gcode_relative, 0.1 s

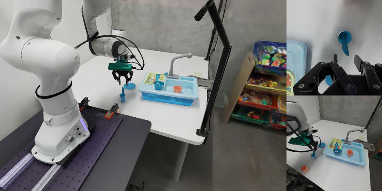R 467 -30 121, 0 0 -100, -24 97 0, 45. Camera -317 -442 663, 76 26 -59, 33 -94 0

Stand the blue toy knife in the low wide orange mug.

G91 G1 X-1.4 Y0.5 Z-7.5 A0.0 B0.0 C0.3 S45.8
